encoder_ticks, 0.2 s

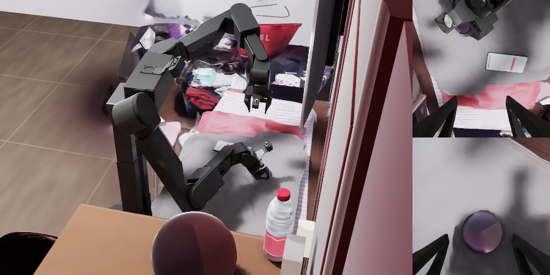R joints -33 7 69 -88 -31 -33 57, 536 91 44, 49 35 -80, 57 -82 -1, 80. L joints 107 -45 -115 108 89 -30 -72, 487 188 278, 0 0 -100, -100 0 0, 61. Torso joints 60. Base. Camera 669 -1575 1478, -17 78 -61, 98 22 0
1674,2124,2837,1052,1690,1670,2692,80,3264,1535,741,3271,3055,1709,1228,61,60,0,0,2048

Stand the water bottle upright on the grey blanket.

1658,2172,2829,980,1712,1636,2729,80,3264,1535,741,3271,3055,1709,1228,61,60,0,0,2048
